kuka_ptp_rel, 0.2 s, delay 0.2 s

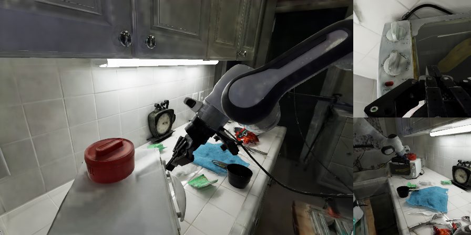R joints 12 -7 3 -140 41 163 -51, 570 144 178, 48 33 -81, -51 86 5, 0. Camera 379 532 489, 39 -86 -34, -90 -43 4

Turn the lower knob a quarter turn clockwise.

PTP_REL {A1 -0.76, A2 7.44, A3 -4.73, A4 5.75, A5 5.00, A6 -10.69, A7 -6.14}
